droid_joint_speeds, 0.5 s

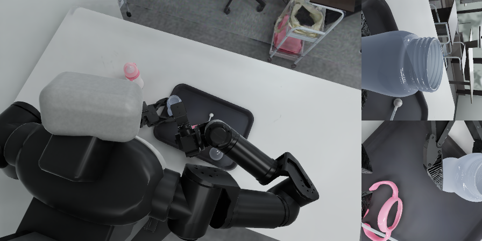R joints -29 -62 54 -145 -124 56 -82, 222 -151 97, 27 9 -96, 59 -80 9, 23. L joints 18 21 -34 -113 2 11 -7, 347 -69 46, 66 -69 -29, -72 -69 0, 58. Camera 30 -186 986, 27 9 -96, 32 -95 0

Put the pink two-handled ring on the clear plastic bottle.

[0.13, 0.19, 0.08, 0.32, 0.54, 0.09, 0.34, 0.76, 0.00, 0.00, 0.00, 0.00, 0.00, 0.00, 0.00, 0.80]
